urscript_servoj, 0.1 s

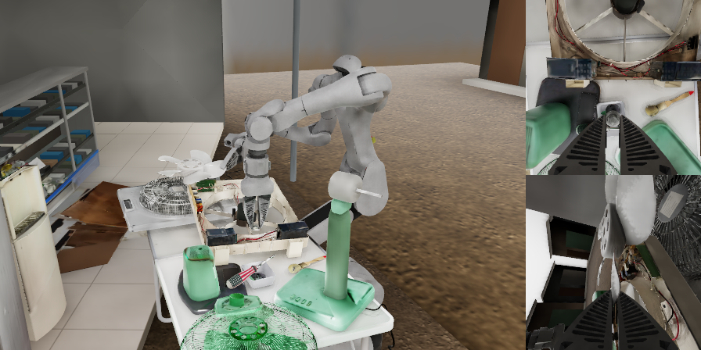R joints -98 -25 23 -132 127 -42 -34, 474 -140 218, 73 60 -31, -12 -34 -93, 5. L joints -59 59 144 -100 -30 22 -65, 500 334 182, 1 -5 -100, -100 7 -1, 22. Camera 971 1685 873, -32 -88 -34, -94 34 0
servoj([-1.7182, -0.4430, 0.3955, -2.3038, 2.2159, -0.7341, -0.5986]) # right
rq_move(244) # right
servoj([-1.0325, 1.0254, 2.5117, -1.7412, -0.5165, 0.3844, -1.1376]) # left
rq_move(208) # left

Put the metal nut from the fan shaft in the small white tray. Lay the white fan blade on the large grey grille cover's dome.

servoj([-1.6956, -0.4445, 0.4179, -2.2546, 2.2207, -0.7361, -0.5748]) # right
rq_move(255) # right
servoj([-1.0229, 1.0002, 2.5538, -1.7181, -0.5374, 0.3770, -1.0955]) # left
rq_move(233) # left
